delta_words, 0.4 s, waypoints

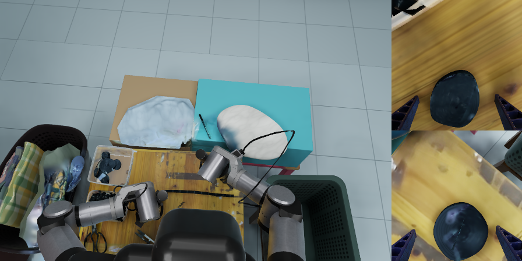R 126 1270 381, 25 94 21, 63 0 -78, 88. L -187 1272 228, -14 99 10, 53 -1 85, 86. Camera 1286, 0 91 42, 100 0 0

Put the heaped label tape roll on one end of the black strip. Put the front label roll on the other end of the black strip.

R right 2 down 2 near 1 tipaway 0 open 1 L right 1 down 1 near 2 tipaway 0 open 1
